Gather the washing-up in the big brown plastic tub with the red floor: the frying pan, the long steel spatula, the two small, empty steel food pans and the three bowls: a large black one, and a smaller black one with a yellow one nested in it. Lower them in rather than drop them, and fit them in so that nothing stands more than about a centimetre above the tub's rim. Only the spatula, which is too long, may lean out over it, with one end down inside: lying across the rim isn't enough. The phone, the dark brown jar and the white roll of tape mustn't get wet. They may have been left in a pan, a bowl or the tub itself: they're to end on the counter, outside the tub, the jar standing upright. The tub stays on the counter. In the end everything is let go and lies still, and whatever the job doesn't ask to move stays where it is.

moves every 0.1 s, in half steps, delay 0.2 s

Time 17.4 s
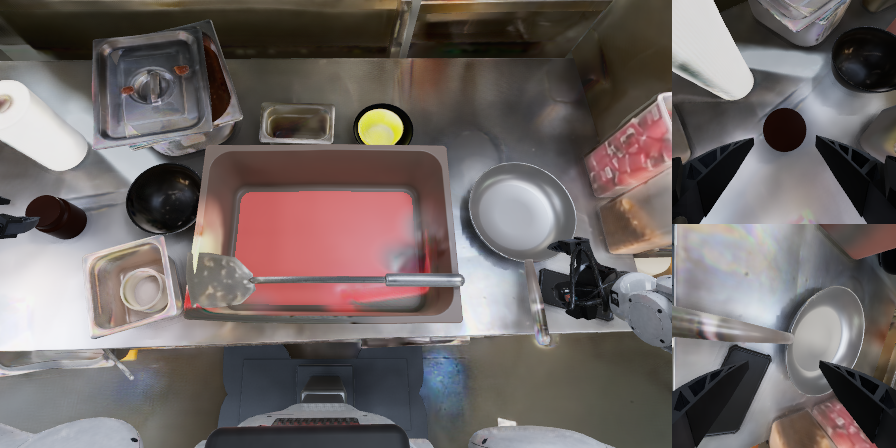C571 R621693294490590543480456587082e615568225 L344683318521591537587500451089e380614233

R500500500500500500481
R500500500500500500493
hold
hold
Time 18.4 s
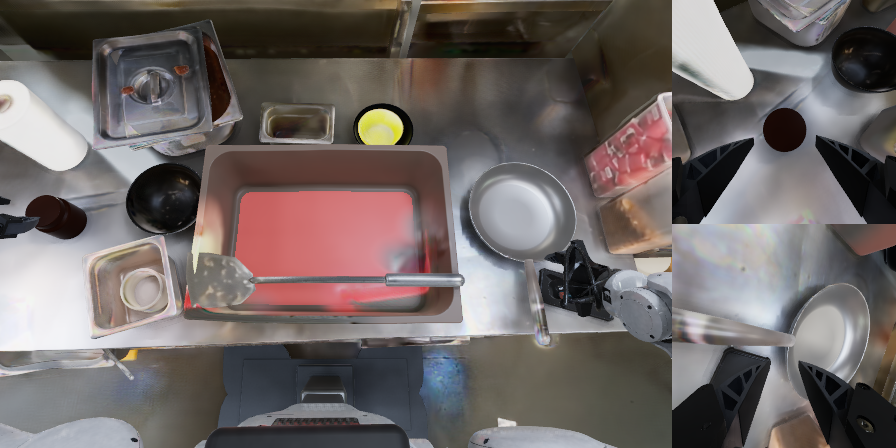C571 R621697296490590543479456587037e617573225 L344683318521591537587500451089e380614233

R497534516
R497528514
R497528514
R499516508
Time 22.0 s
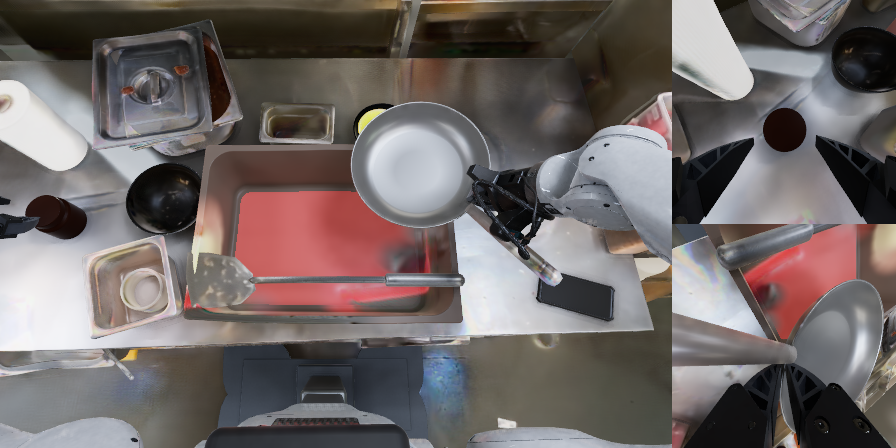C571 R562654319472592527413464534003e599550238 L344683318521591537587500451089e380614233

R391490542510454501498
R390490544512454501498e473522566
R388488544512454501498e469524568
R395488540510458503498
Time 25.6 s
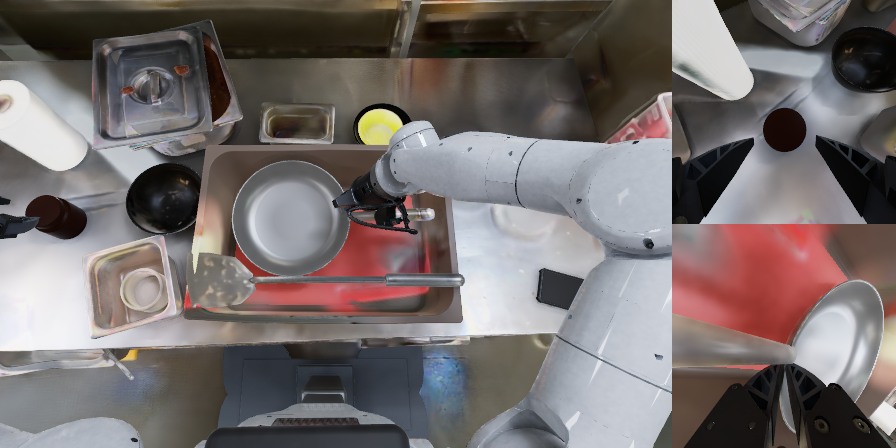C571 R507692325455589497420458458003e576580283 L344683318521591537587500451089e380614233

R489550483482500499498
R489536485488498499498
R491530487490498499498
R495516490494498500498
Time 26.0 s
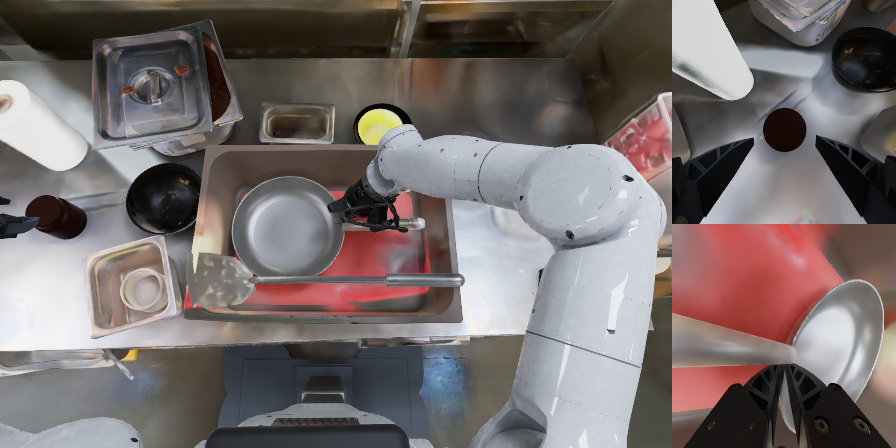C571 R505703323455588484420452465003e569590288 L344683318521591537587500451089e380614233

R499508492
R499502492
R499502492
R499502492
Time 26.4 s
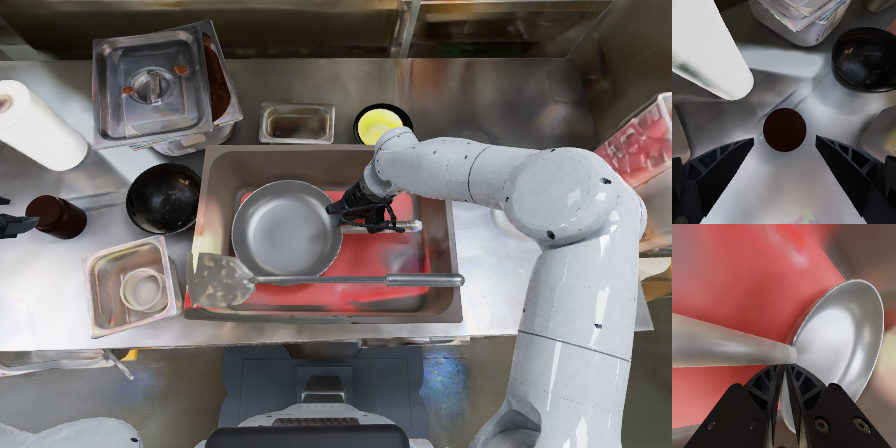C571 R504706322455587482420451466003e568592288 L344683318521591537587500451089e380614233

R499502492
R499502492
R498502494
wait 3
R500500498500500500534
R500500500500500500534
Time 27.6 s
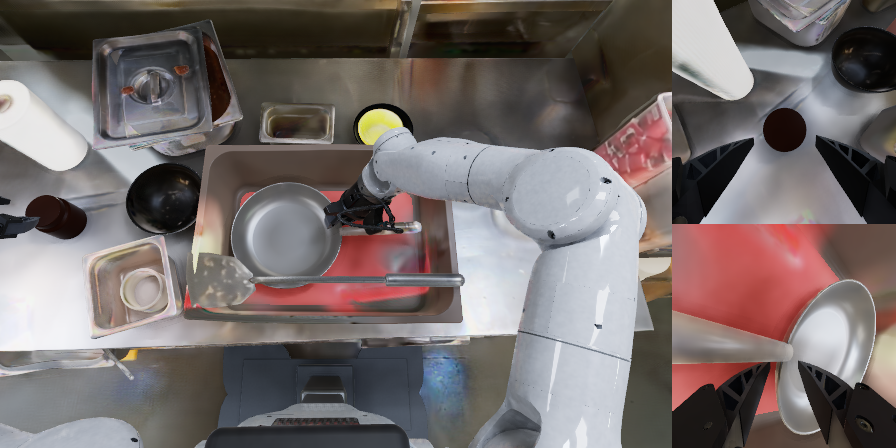C571 R503705321454587481420450466036e567592288 L344683318521591537587500451089e380614233

hold
R512480505
R521460508
R527424514
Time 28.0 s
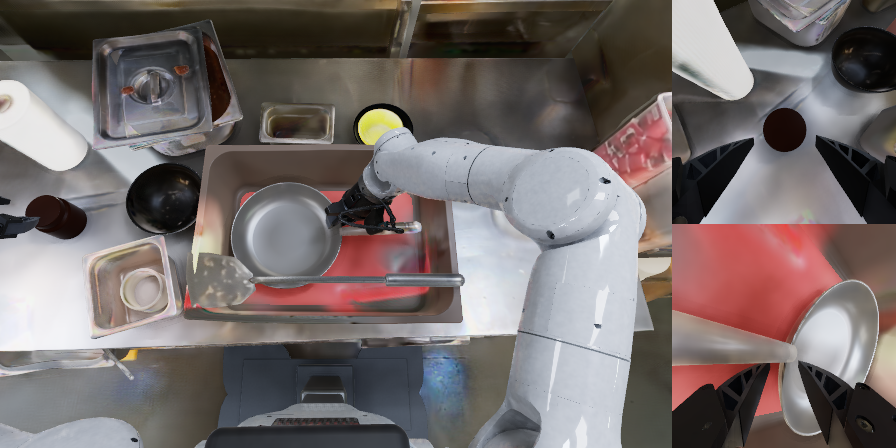C571 R504705321455587481420451466037e568591288 L344683318521591537587500451089e380614233

R529398512
R521382514500504500500
R511380509
R505402510498510498500
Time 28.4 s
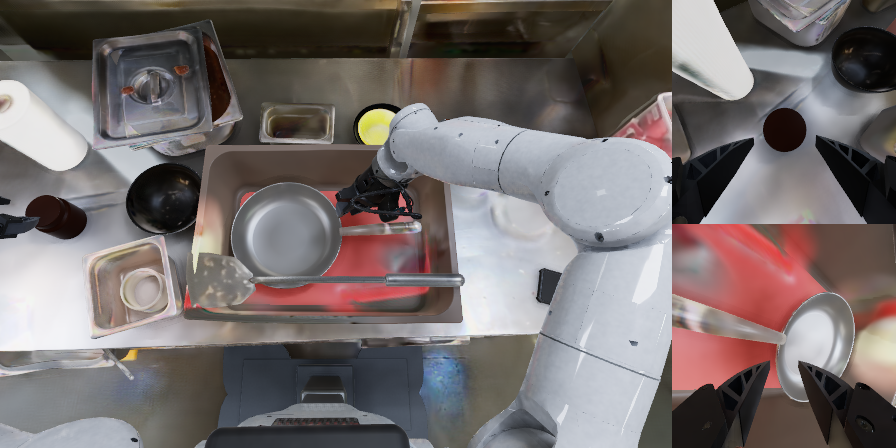C571 R510689323455587480419451466037e573581285 L344683318521591537587500451089e380614233

R503428514496520496500e484438479
R501460516493530491500e463446487
R501480520491538489500
R501490520491540487500
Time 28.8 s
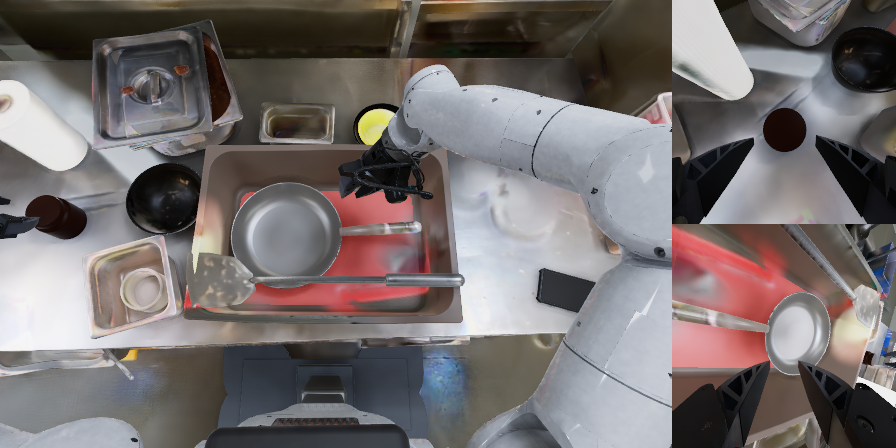C571 R510671326454587483415452479037e572568280 L344683318521591537587500451089e380614233

R501492520489542485500
R498492522489544487500
R500490526491544487500
R500490526489544487500
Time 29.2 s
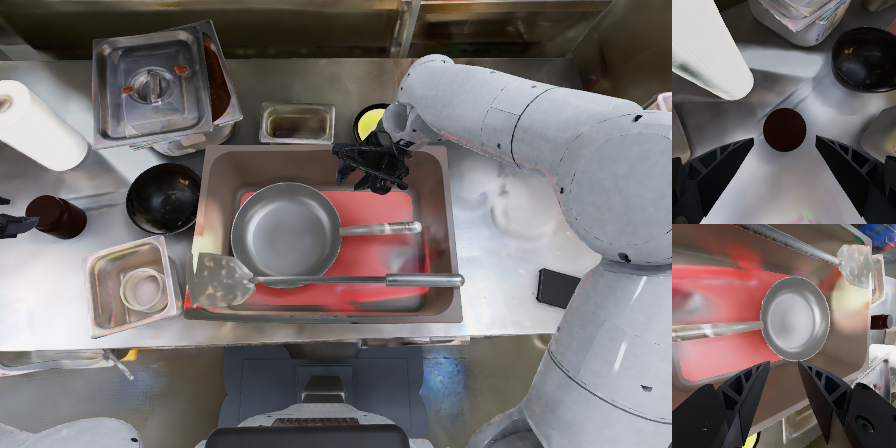C571 R510668330457590490410458512037e562561279 L344683318521591537587500451089e380614233

R498490526489544487500e484496499
R498492526491546489500e500500500
R488492523492546495500
R492496523492546493500
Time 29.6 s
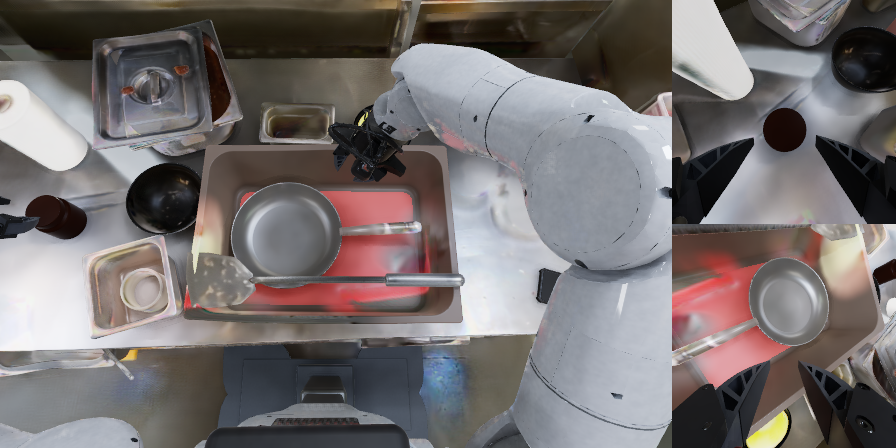C571 R510666336463593496416469545037e555558278 L344683318521591537587500451089e380614233

R494496524492546495500
R494496524494546496500
R492500523494546496500
R490500521492546497500e502510506
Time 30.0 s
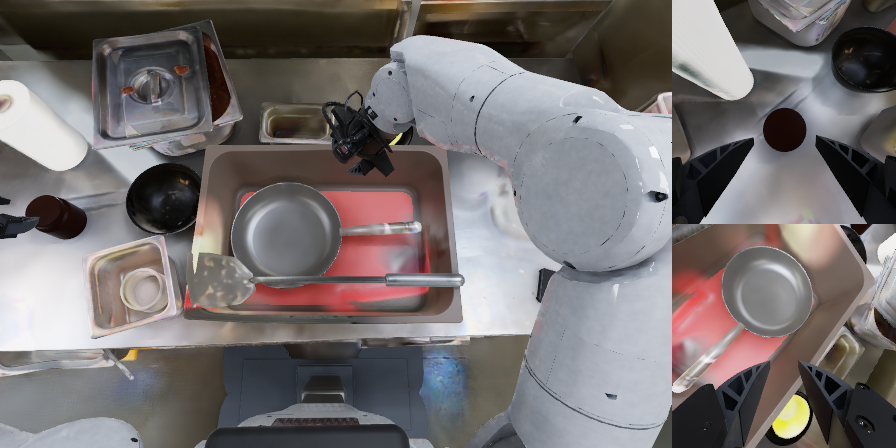C571 R509665341467594503437476574037e553558278 L344683318521591537587500451089e380614233

R492500523492546497500e503512508
R493498514498526502500
R496498504
hold
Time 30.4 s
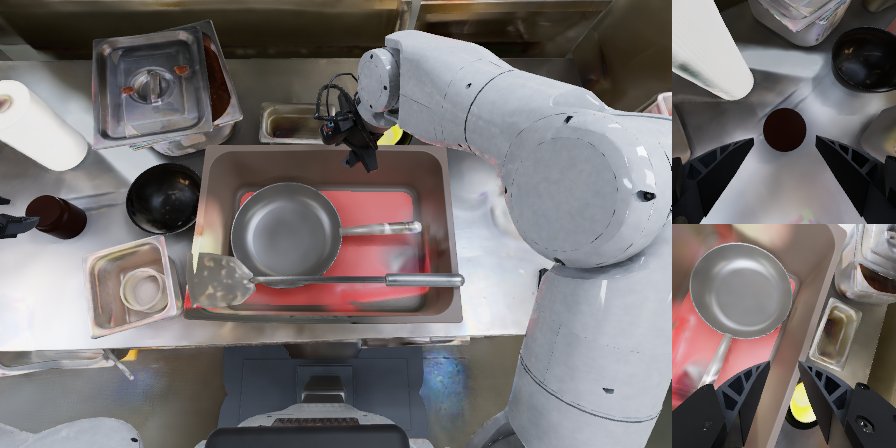C571 R508665345471595509464481591037e552560279 L344683318521591537587500451089e380614233

hold
hold
R497498510496522500500
R495498520494542498500
R490500523496546500500
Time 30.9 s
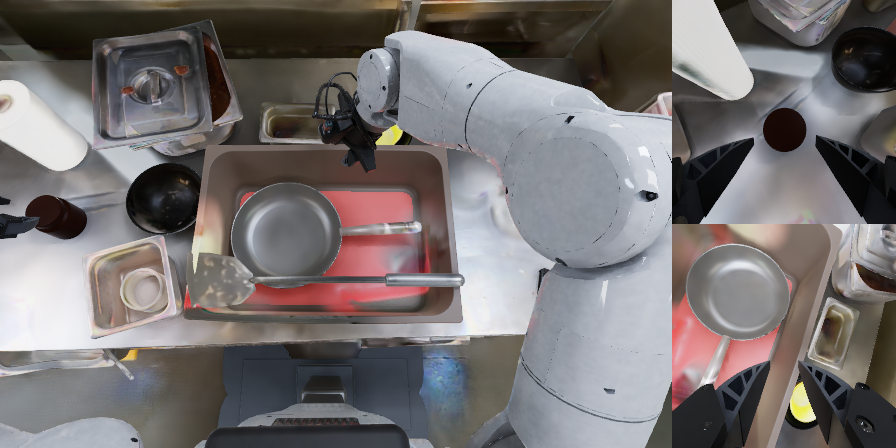C571 R508665346471595510469481593037e552560279 L344683318521591537587500451089e380614233

R490500523496546502500
R494500524496548502500
R492500525498548502500
R490502523500546504500e507516509
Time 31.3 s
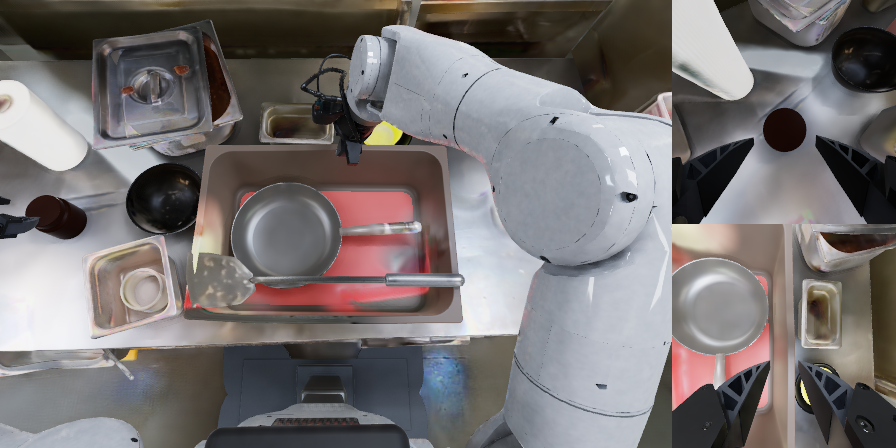C571 R507665351476596515504485599037e550561280 L344683318521591537587500451089e380614233

R492502523500546504500e511518511
R492500521498548506500
R492500525500548506500
R492504525500546506500
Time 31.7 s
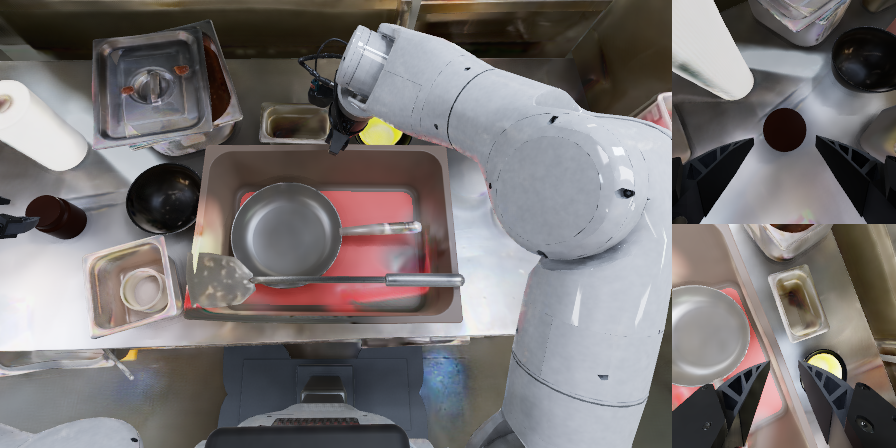C571 R506665355481596522539487591037e551564282 L344683318521591537587500451089e380614233

R492508523500546506500
R492514523501546508500
R492520521501546510500
R494526522501546510500
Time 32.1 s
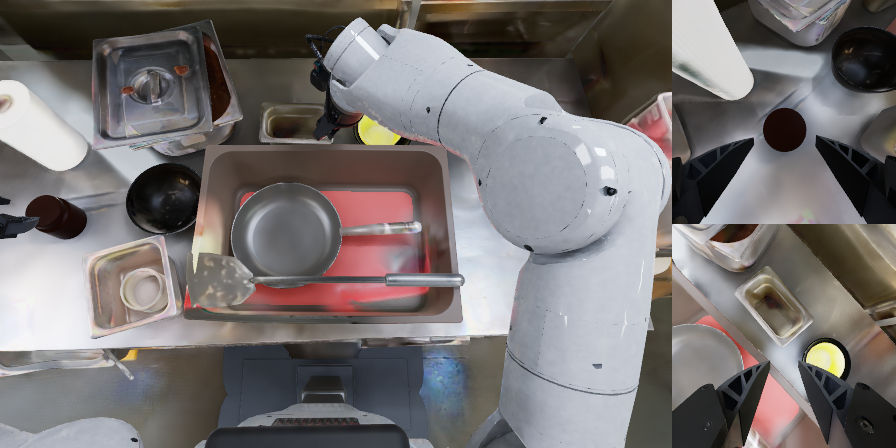C571 R505666361485595529570489571037e550568284 L344683318521591537587500451089e380614233

R492528521503546510500
R492530521503546512500
R492530521503546512500
R494530524505546510500
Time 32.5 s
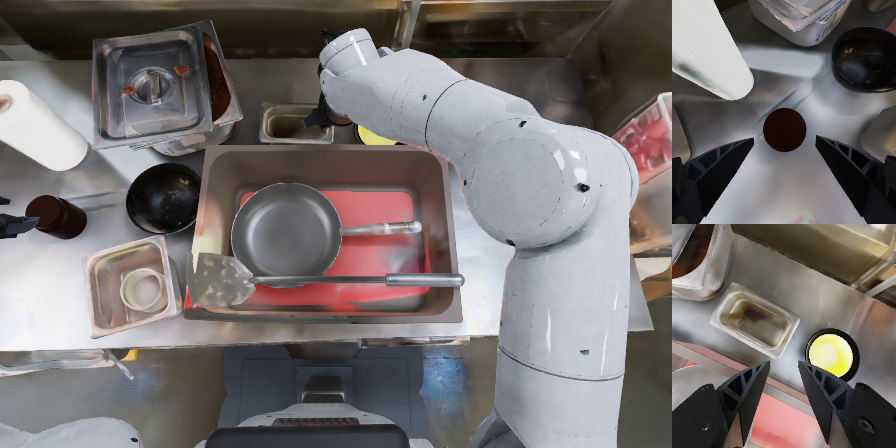C571 R504670365489593534589494545037e549573286 L344683318521591537587500451089e380614233

R492530521503544510500e511554515
R493526516501536510500e517556515
R491522513501532512500
R495514512501524508500
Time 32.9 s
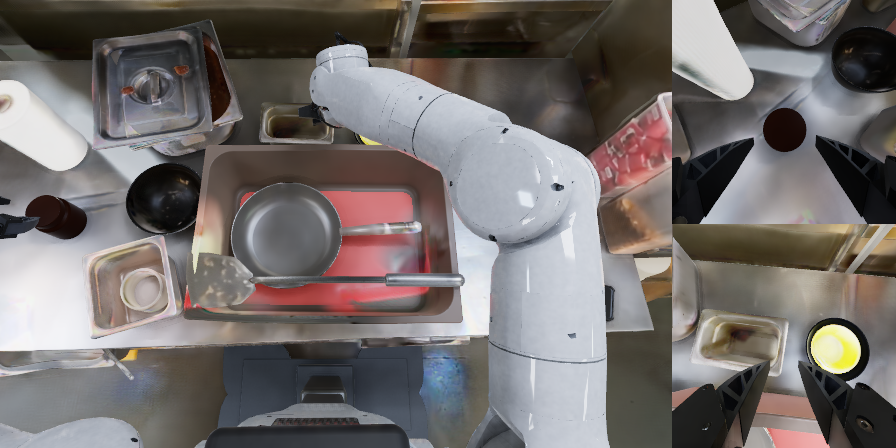C571 R503677370495591541600501509037e548582289 L344683318521591537587500451089e380614233

R495512508502516504500e510534507
R498506506502508502500e512526505
R496504500
hold
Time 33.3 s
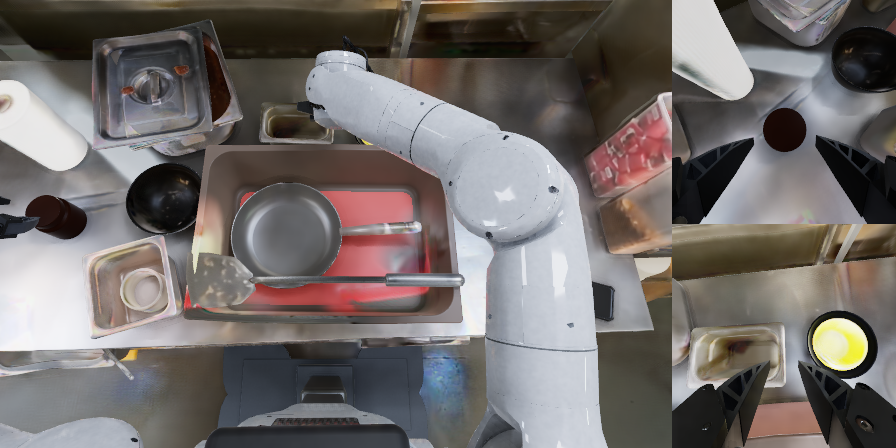C571 R503680372497591542600506494037e549588290 L344683318521591537587500451089e380614233

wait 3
R497502512500494500500
R496504522500488500500
R498524526500492498500
R498542524e482562503
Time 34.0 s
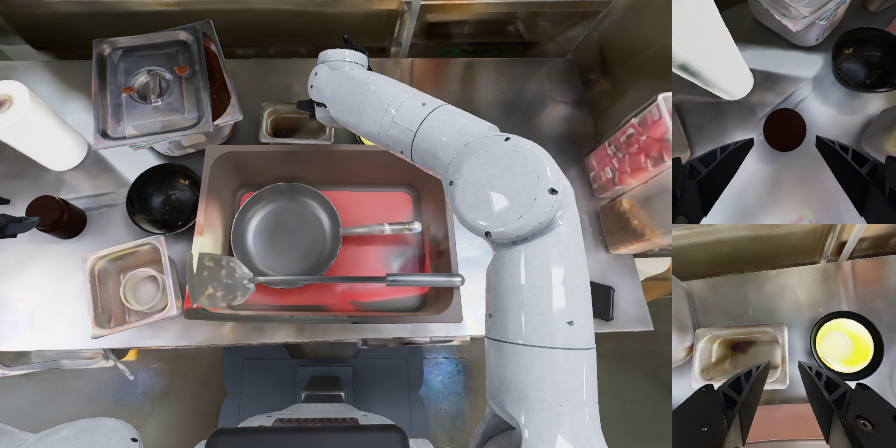C571 R502680374495591542600507496037e549591290 L344683318521591537587500451089e380614233

R497548520e482568501
R493546518
R495536516
R497530514
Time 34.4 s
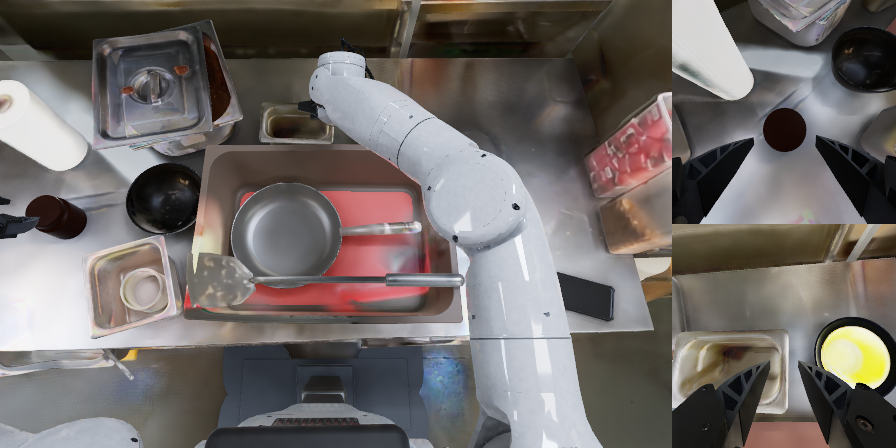C571 R502688379495591542600506499037e545601290 L344683318521591537587500451089e380614233

R499524512
R499524510
R500514506
R500506502
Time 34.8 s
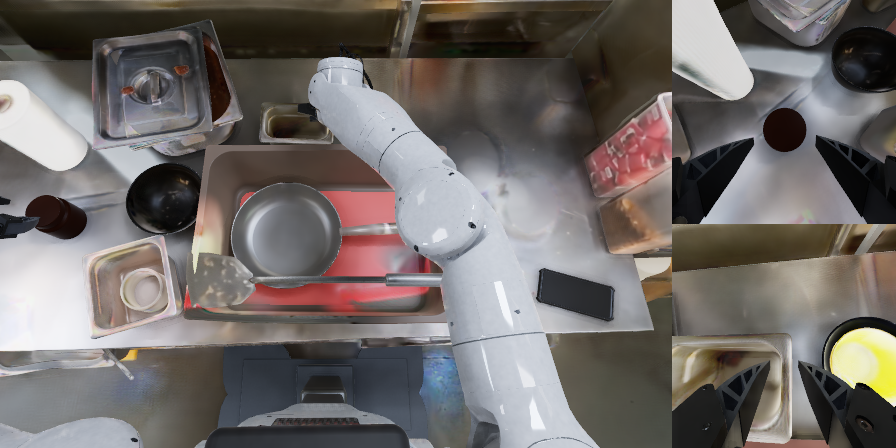C571 R501693381494591542600507499037e539608289 L344683318521591537587500451089e380614233

hold
hold
hold
hold
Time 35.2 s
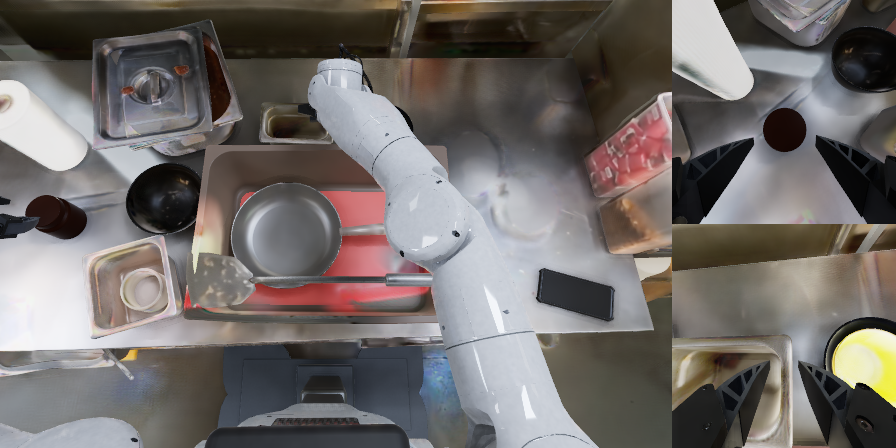C571 R501695382494591542600507498037e536611288 L344683318521591537587500451089e380614233

R500500500500500500464
R500500500500500500464
R500500500500500500480
R500500500500500500487
R500500500500500500487
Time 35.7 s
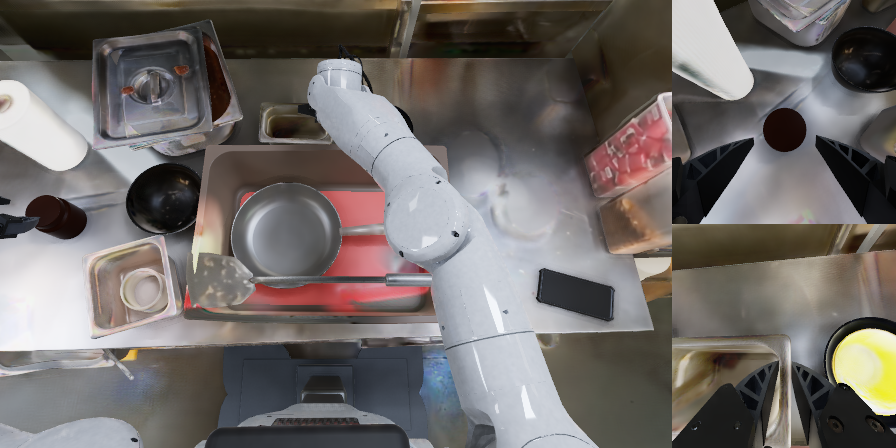C571 R501695382495591542600507499014e535611288 L344683318521591537587500451089e380614233

R500500500500500500487
R500480500504500502490
R500460500508500503490
R502424502512500503490
R500402502516500505490
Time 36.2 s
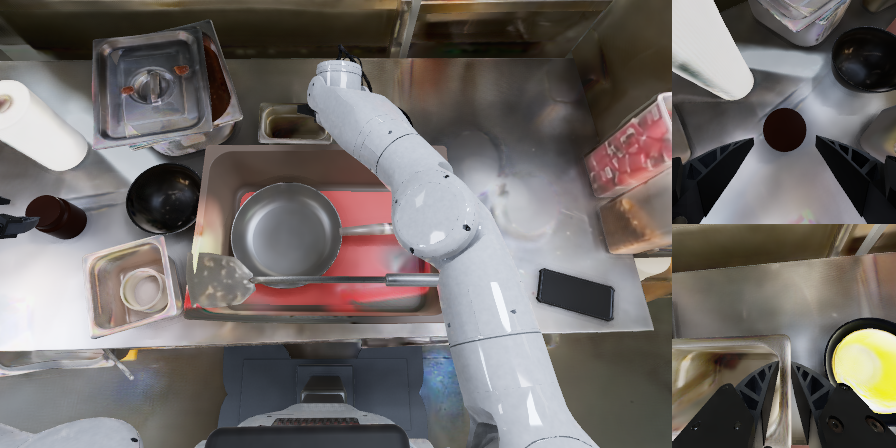C571 R501693382494590544600507499014e539607289 L344683318521591537587500451089e380614233

R498380502519498507490
R500370500521498508490
R503368492520500505490e571432485
R509374485520500505490e570442479
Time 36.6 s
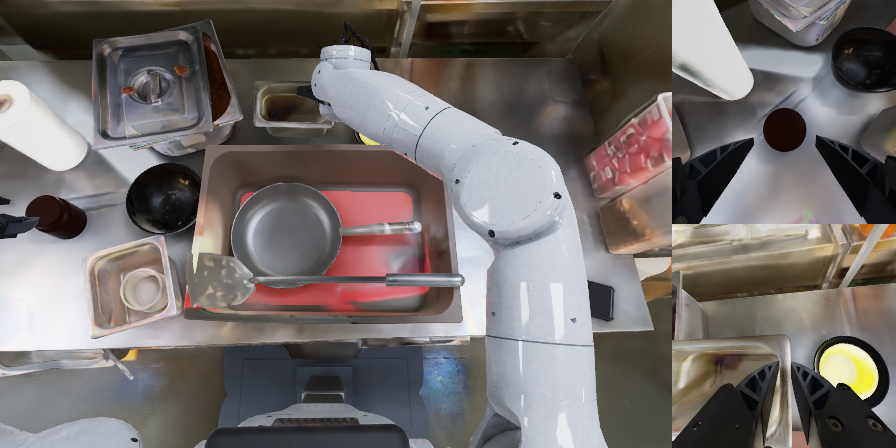C571 R501672383491583555599510500014e553591290 L344683318521591537587500451089e380614233

R517398463516500507490
R530420446510500503490
R546452419502498498490
R557468402500500496490
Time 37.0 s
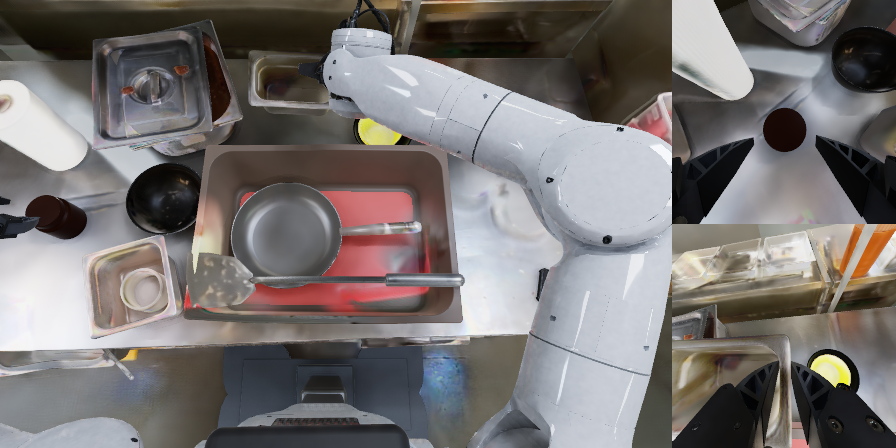C571 R505650377490576564599513501014e568579285 L344683318521591537587500451089e380614233

R568486393496500496490
R572494391494500496490
R586496402492500495490
R591496411490500493490e589512430
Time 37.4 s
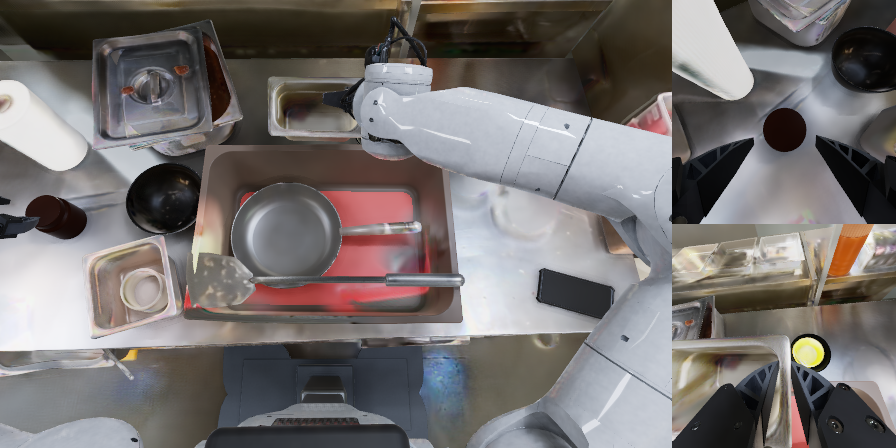C571 R517645357492577563600509501014e585572275 L344683318521591537587500451089e380614233

R591498437490502493490e577520438
R581502458492500495490
R570528477488502495490
R555554482484502497490
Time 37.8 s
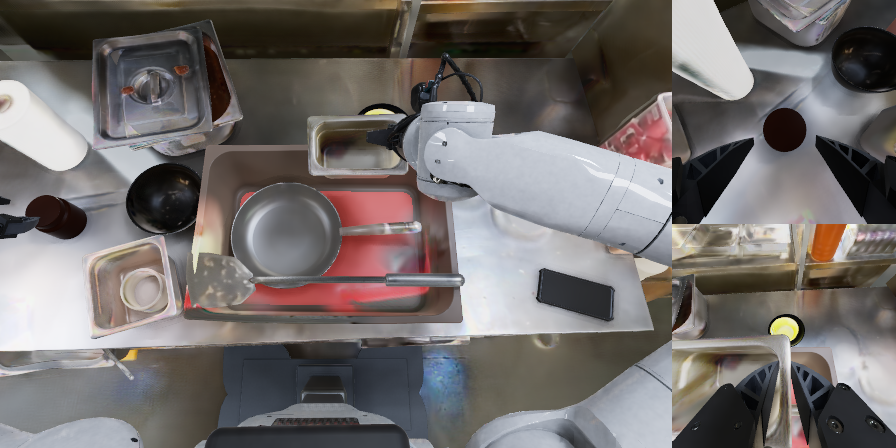C571 R536646341497582557600504501014e601574264 L344683318521591537587500451089e380614233

R535574489484502497490
R521584494482502497490
R508568497486500497490
R504546502492500499490
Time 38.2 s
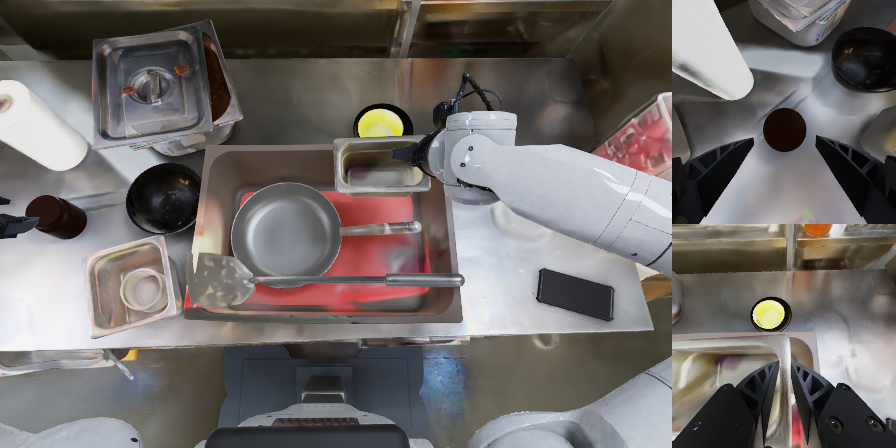C571 R545658337500588547600501500014e605578261 L344683318521591537587500451089e380614233

R500520502
R500504502
R500496502
R500496502
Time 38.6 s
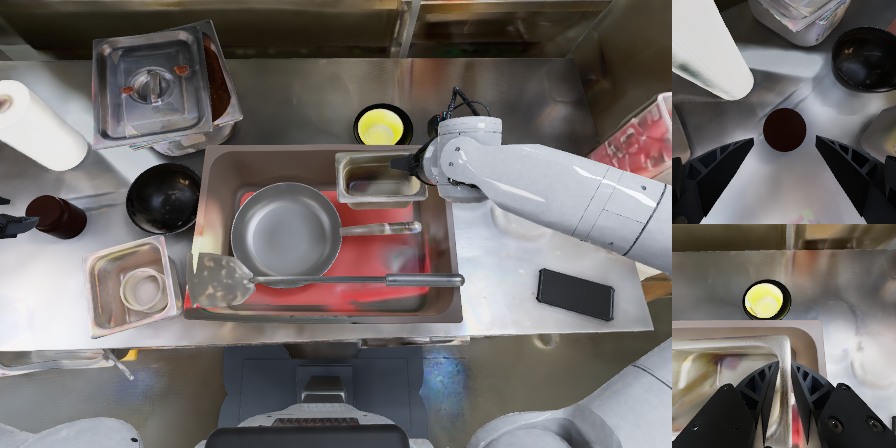C571 R546667337500591542600500500014e603580264 L344683318521591537587500451089e380614233

R500496502
R500496502
R500496502
R498498502
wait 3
R498516502
R498534504
R500556502
R500570500
R500574498
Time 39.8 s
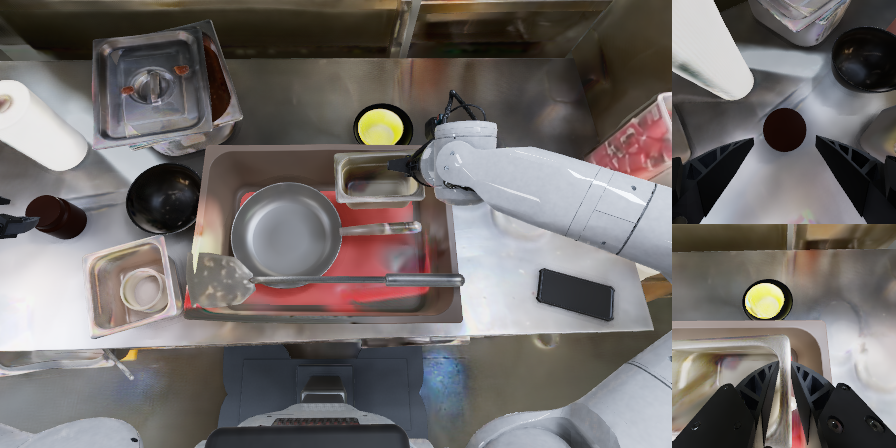C571 R546671338500590543600500500014e602581265 L344683318521591537587500451089e380614233

R502572496
R502556496
R502542496
R502530500
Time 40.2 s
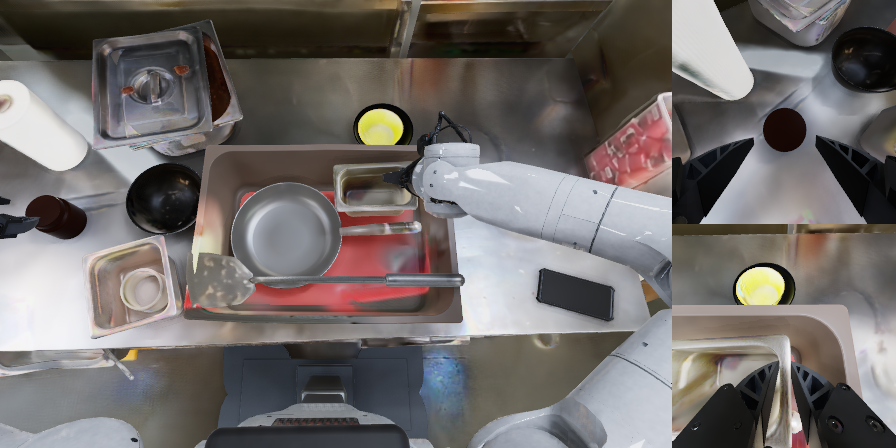C571 R545684338500590543600500500014e600586269 L344683318521591537587500451089e380614233

R502528498
R502518498
R500508498
hold
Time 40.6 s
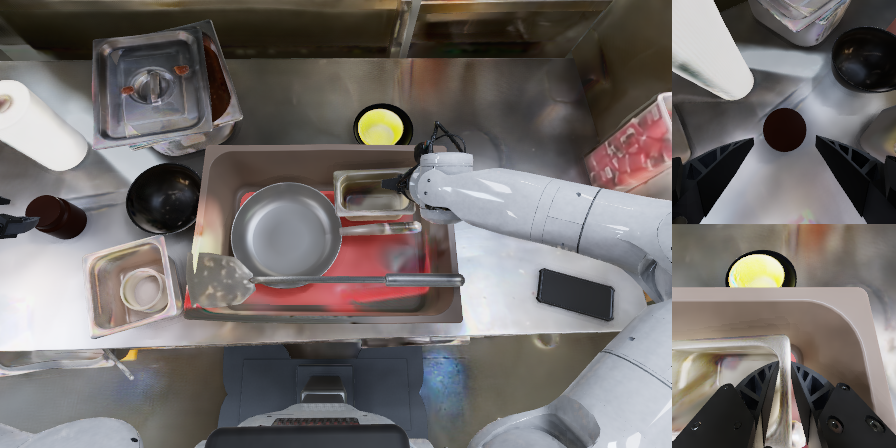C571 R546690338500590543600500500014e599589271 L344683318521591537587500451089e380614233

hold
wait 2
R502502500498500498514 L516492505498494494460
R502502500498500498512 L531484508495488490460
R501478490500500500508 L555478514491482483460
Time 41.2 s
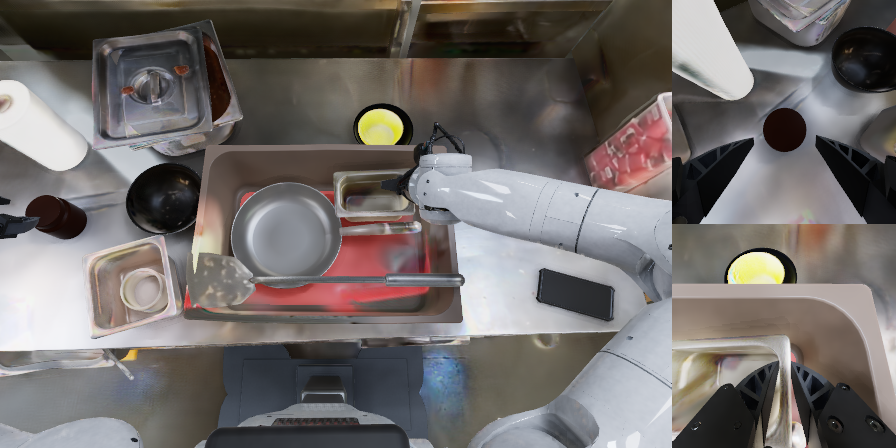C571 R546691338500590543600500500015e599589271 L345682318521591537588499452082e380614233

R500458478 L573476519488478479478
R498430472 L587484523486476477491
R498412468 L594490529484472475500
R498422480 L594512527484472475500
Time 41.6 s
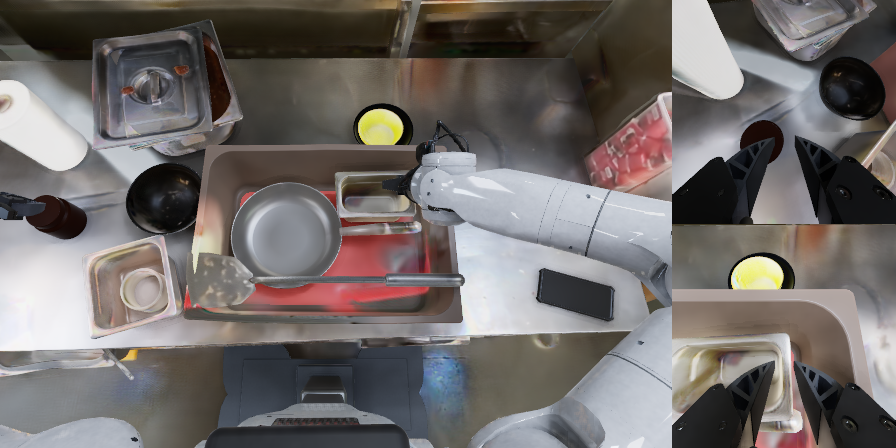C571 R546685335501591542600499500025e601586269 L357678321527590533593483468035e380614232

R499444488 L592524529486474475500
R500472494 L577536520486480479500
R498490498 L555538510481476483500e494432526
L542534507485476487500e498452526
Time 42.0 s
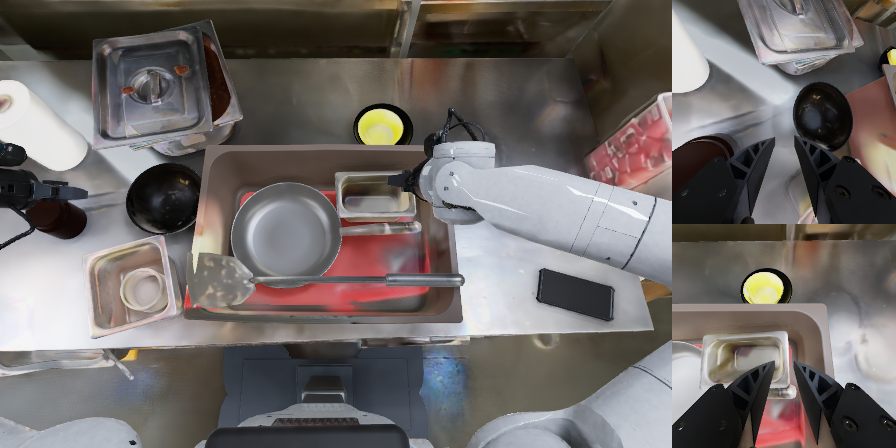C571 R546671331500591543600500500025e605582263 L376681327538588530592465486035e380615235

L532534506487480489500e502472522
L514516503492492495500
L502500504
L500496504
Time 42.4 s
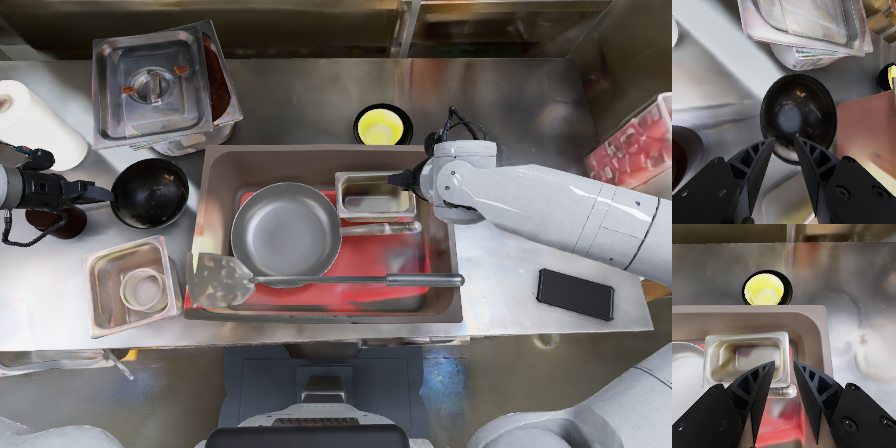C571 R545671331500590543600500500025e605581263 L384688328542587527590456501035e380608239

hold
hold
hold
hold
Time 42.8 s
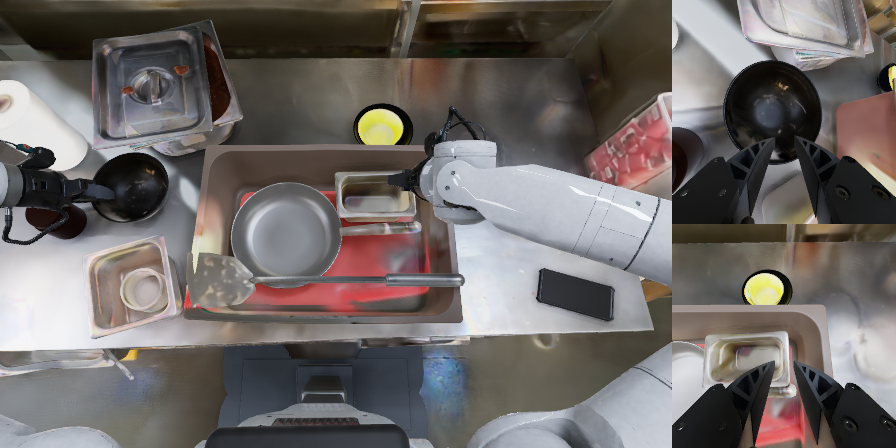C571 R546671331500591542600500500025e605581263 L384687329542587527590456501035e380607240

L496500496500492500500
L490500493502484500500
L477502482502474502500
L471502480502466502500
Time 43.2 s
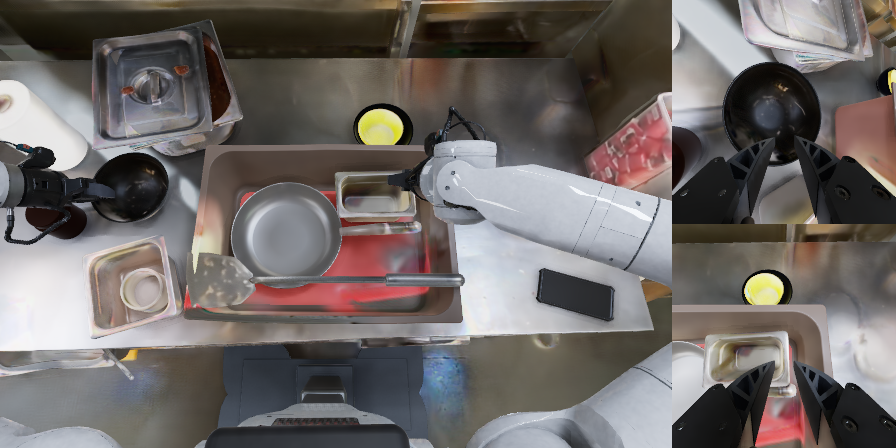C571 R546671331500591542600500500025e605581263 L384687329541586529590456504035e380607238

L468502474502462500500
L466502473502458500500
L466502471500458502500
L470504472500462502500
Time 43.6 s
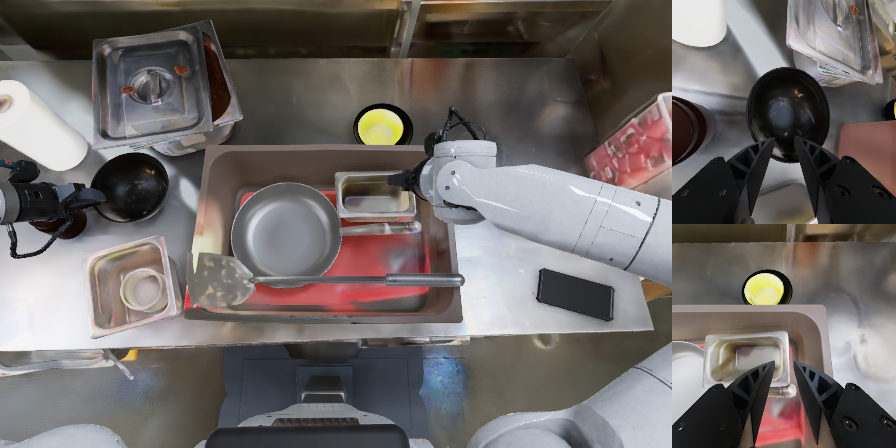C571 R546671331500591542600500500025e605581263 L378687326532586541586456526035e377603228

L476504476500470502500
L478504478500476500500
L483502485500480500500
L485502485500484502500
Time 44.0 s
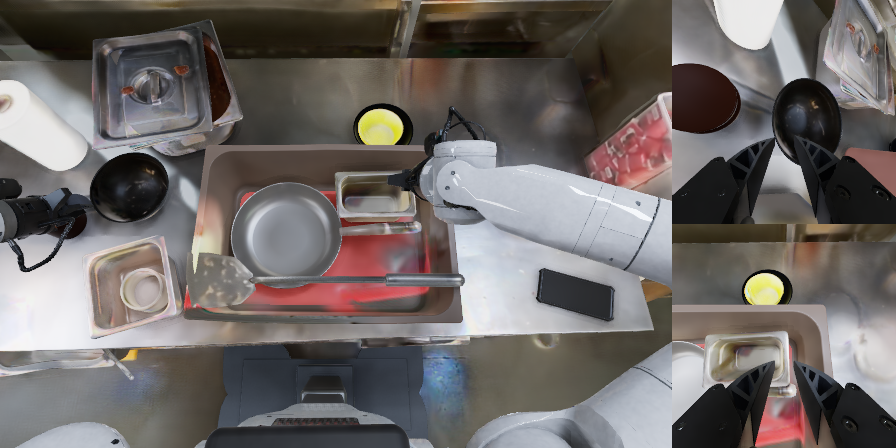C571 R545671331500591542600500500025e605581263 L373687323520585548576456547035e376599220

L495500492500492500500
L496502494
L498502498
hold
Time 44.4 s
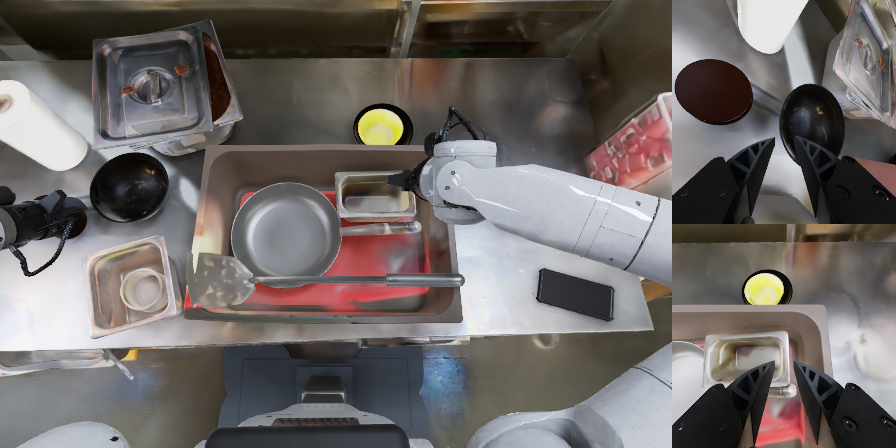C571 R545671331500591542600500500025e605581263 L371687321515585550572456553035e376597218

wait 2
L497518508
L497534516
L504544522
L508546527
L510540523
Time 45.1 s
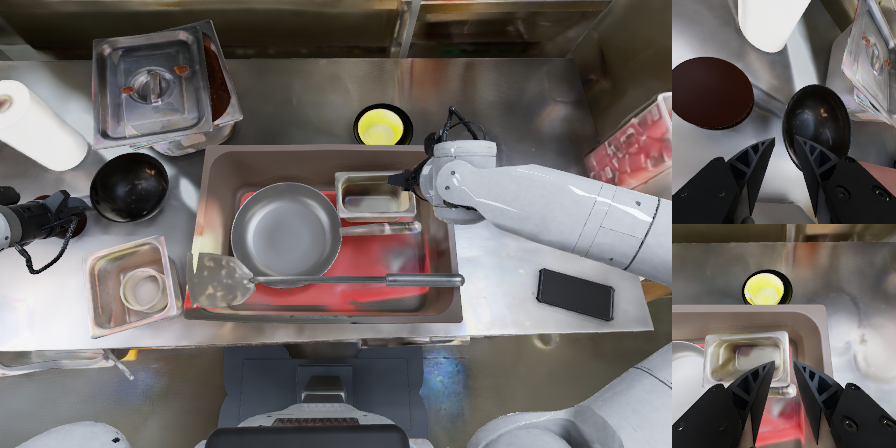C571 R545671331500591542600500500025e605581263 L370692323515585550572456554035e376599220

L509532517
L507528515
L507526515
L505516508
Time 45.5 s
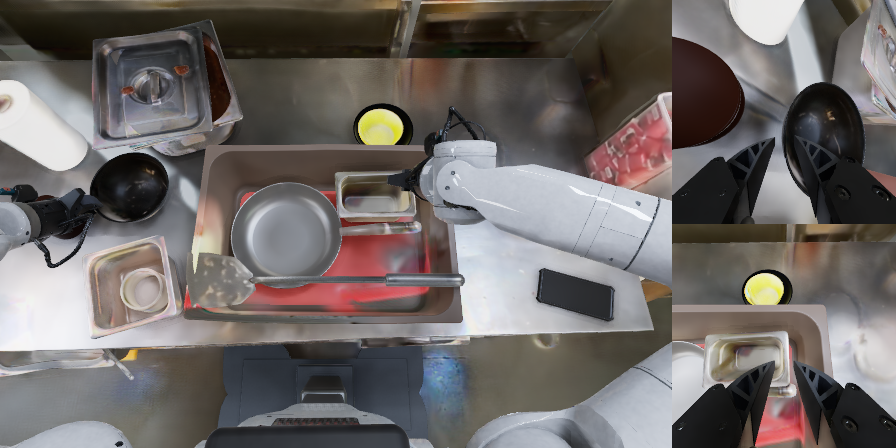C571 R545671331500591542600500500025e605581263 L371699327515585550572456554035e377604226

L502506504
hold
hold
hold
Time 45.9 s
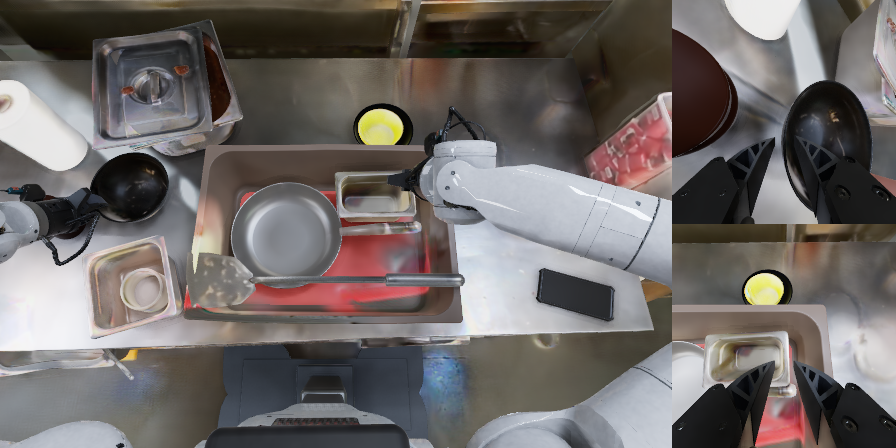C571 R545671331500591542600500500025e605581263 L372702328515585550572456554035e377605228

L500500500500502500465
L500500500500500500465
L500500500500500500481
hold
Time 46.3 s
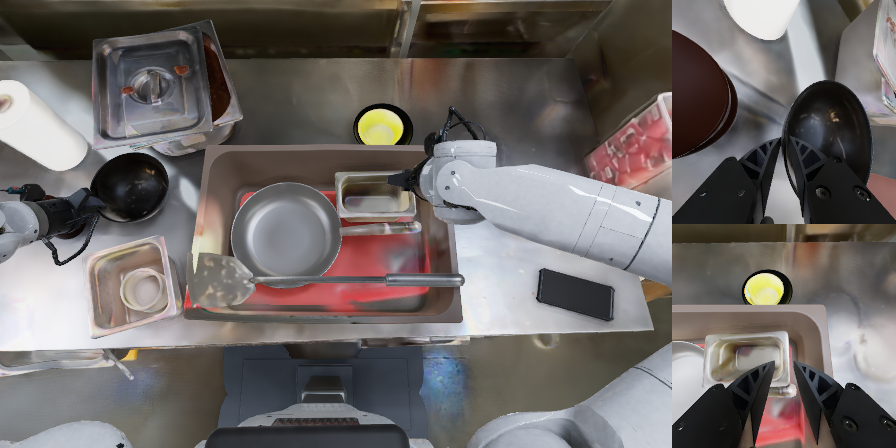C571 R545671331500591542600500500025e605581263 L372702328515585550572456554011e377606228

hold
hold
L501480490498502500498
L501462482498506502498
L498426478502508502498
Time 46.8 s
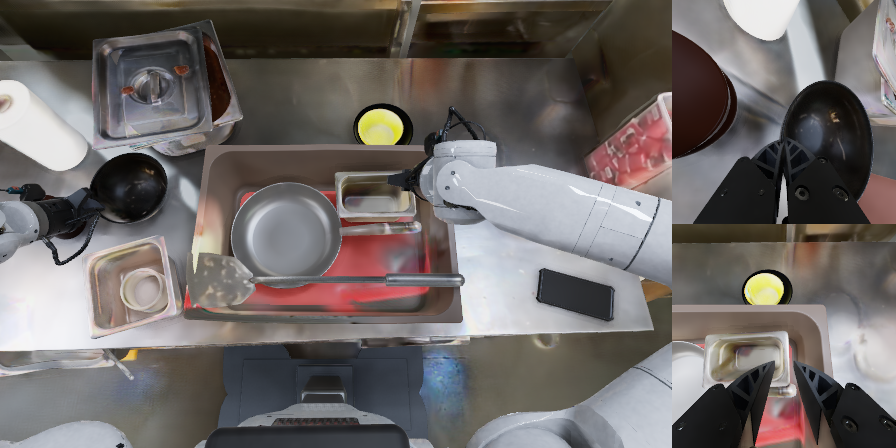C571 R545671331500591542600500500025e605581263 L372702328516586549572456554003e377605227

L496402470502510502498
L493382461502510504498
L495370458500512504498
L499366458500516504498
